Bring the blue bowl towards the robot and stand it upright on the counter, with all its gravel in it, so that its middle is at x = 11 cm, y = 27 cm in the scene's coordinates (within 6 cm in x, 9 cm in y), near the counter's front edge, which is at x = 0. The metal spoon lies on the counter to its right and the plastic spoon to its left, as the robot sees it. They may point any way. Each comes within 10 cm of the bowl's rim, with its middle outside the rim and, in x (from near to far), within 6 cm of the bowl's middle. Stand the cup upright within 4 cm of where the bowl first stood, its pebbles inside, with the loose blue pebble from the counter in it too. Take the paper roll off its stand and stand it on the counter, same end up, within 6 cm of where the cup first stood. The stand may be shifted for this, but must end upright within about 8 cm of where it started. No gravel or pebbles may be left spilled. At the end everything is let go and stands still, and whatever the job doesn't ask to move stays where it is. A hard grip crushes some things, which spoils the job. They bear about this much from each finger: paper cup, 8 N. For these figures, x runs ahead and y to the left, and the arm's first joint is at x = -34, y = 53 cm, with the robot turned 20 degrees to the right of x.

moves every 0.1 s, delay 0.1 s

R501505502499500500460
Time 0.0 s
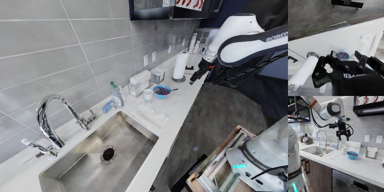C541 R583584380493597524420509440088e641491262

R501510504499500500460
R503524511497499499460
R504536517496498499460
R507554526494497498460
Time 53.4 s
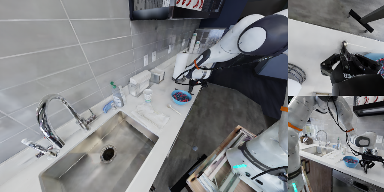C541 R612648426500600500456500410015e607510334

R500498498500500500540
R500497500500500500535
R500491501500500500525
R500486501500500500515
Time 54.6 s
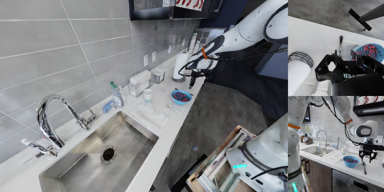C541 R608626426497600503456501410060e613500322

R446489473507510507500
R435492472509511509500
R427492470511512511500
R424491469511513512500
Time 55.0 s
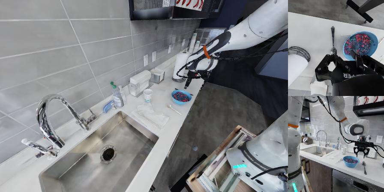C541 R592623420491599510449504414060e614496315

R425490470511513513500
R426490470511514513500
R427490472510513514500
R427490472510513514500
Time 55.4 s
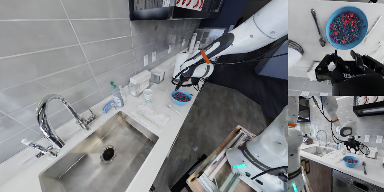C541 R565620410479595525438507422060e613493307

R427490474509512514500
R427491475509511514500
R427491476508511514500
R427493477508511514500
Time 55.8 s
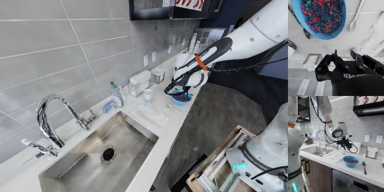C541 R545617402470589536431506428060e610493304

R433497481507510512500
R439500485506510511500
R449503490505508509500
R455503495504508508500
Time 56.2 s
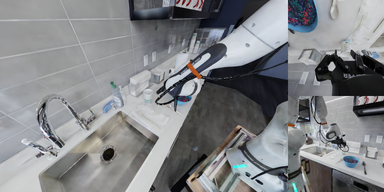C541 R526614393463581545426503433060e604494302

R465504501503506506500
R472505504501505504500
R481505507500504503500
R486505508500503502500
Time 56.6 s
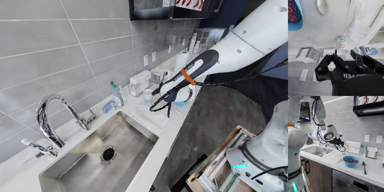C541 R518613390460577550423501436060e599496302

R490505509500503501500
R491505508
R491506507
R491506507
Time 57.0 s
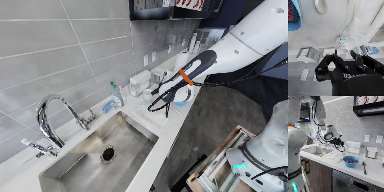C541 R517613391460577550422501437060e598496302

R493506506
R495505505
R497502503
R499500501
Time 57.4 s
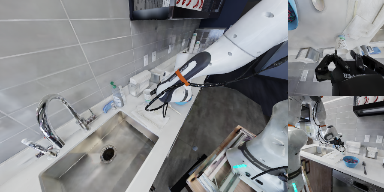C541 R515615392461577551421501438060e595498303

hold
R501498498
R502498498
R502498498
R502498498
R502498498
R502498498
R502498498
R502499498
R502499498
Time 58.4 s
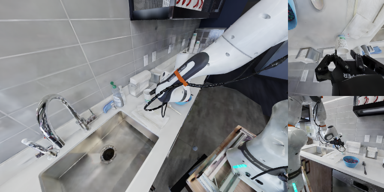C541 R515615393461577551421500439060e595498303

R502500498
R502500498
hold
hold
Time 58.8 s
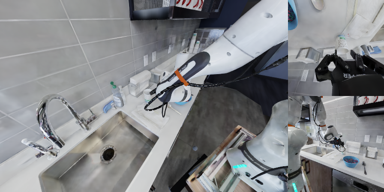C541 R515614393461577551421500439060e595498303

hold
hold
hold
R498504502500499500528
R496507504500499500528
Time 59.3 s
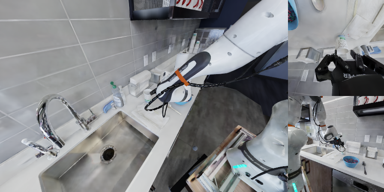C541 R515614392461577551421501439061e595498303

R494511507500500500526
R493515511500500500516
R490520514500501500507
R487523518
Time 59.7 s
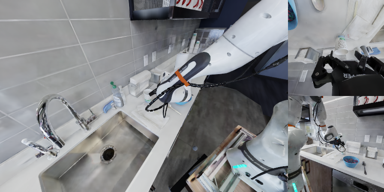C541 R515616392461577550422501437088e595498304

R483527522
R480530525
R478533527501502502500
R478535528501502502500
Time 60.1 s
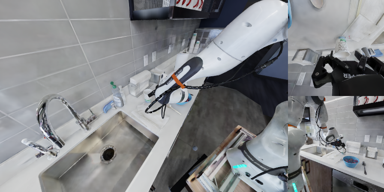C541 R513621395461578549423502437088e592502309

R478535528500502503500
R478533528500503503500
R481527524500503503500
R483522520501503503500
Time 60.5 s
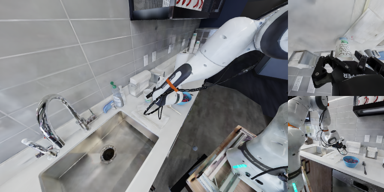C541 R509629401462578549423502437088e587507315

R486515514501502503500
R489511511501502503500
R492508509500502503500
R494507508500502503500
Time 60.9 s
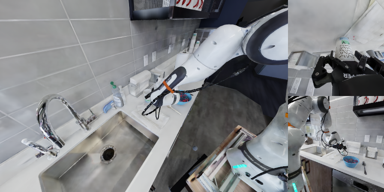C541 R507632403461578550422502437088e584511318

R494507508500502503500
R495507507500502502500
R496507506
R497506504
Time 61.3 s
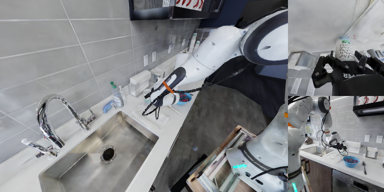C541 R506633404461577550422501438088e584512319

R497503503
R499501502
hold
R501498500
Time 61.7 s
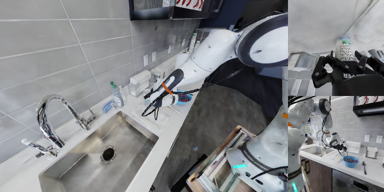C541 R505634405461577551421500438088e583513320

R501498499
R501498498
R502498498
R502498498
R502498498
R502498498
R502498498
R502498498
R502499498
R502499498
R502500498
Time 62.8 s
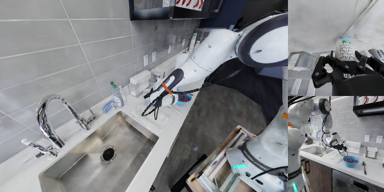C541 R505634405461577551421500438088e583513320

R501500498
hold
hold
R500501499500500500492
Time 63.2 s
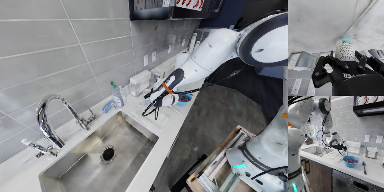C541 R505633405461577551421500438088e583513320

R500501499500500500492
R500501500500500500493
hold
hold
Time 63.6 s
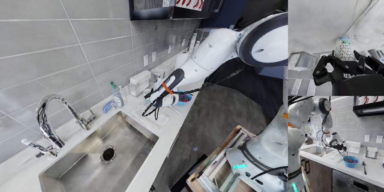C541 R506634405461577551421500438080e583513320

hold
R500497500
R499493500
R499488501
R500485500
R500480499
R501477498
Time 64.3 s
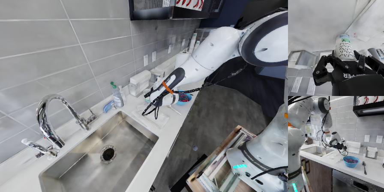C541 R505631405460576551422501438080e583512318

R501477498
R501479497
R502486497
R502492497
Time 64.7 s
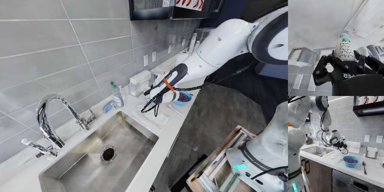C541 R505625406460576551421501438080e584509315

R502497498
R501499499
hold
hold
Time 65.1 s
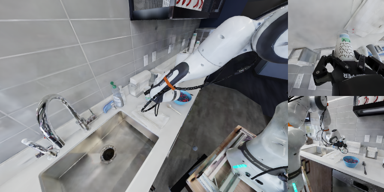C541 R505624405461576551421500439080e585508313

hold
R499498500
R499498501
hold
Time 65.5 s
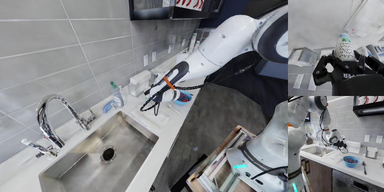C541 R506624405461577551421500438080e585507313

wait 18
R503501503
R507501505500501500500
R517500512500503500500
R526500517500505500500
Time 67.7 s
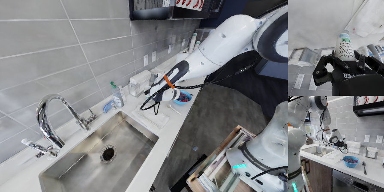C541 R507624406461577551421500439080e586507314

R533500520500506500500
R538500521500507500500
R540499520500507500500
R540498518500507500500
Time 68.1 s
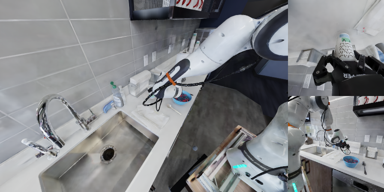C541 R516624414465577553417500445080e588507317

R540497517501507501500
R540496516501507501500
R539495516501507501500
R539493515501507501500
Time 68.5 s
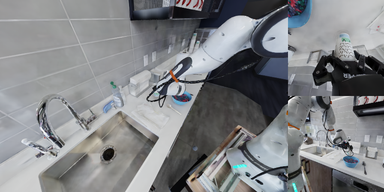C541 R528625422470578555413501451080e591507320

R532494511501506501500
R527496508501506501500
R518500502501504502500
R512503498501503502500
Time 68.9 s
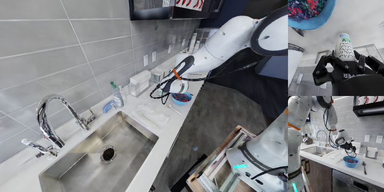C541 R538626428474578557410501457080e594507323

R507506496
R504509495
R501511495
R500513496
